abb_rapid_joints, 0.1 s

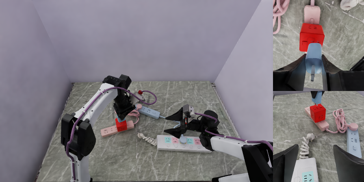R joints 10 84 26 53 -67 -3, 281 -98 160, 22 97 -3, 97 -22 -2, 70. L joints -24 113 108 -79 12 40, 337 140 151, 2 -23 -97, -91 -41 8, 27. Camera -74 60 823, 66 0 -75, 0 -100 0
T_ROB_R: MoveAbsJ [9.8,83.9,26.1,52.9,-66.9,-3.5], vmax, fine, tool0;
T_ROB_R: g_MoveTo 69.7;
T_ROB_L: MoveAbsJ [-24.0,113.5,108.4,-79.1,11.9,40.4], vmax, fine, tool0;
T_ROB_L: g_MoveTo 27.4;

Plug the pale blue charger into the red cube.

T_ROB_R: g_MoveTo 69.8;
T_ROB_L: MoveAbsJ [-25.1,111.1,103.4,-75.2,8.4,44.3], vmax, fine, tool0;
T_ROB_L: g_MoveTo 0.0;
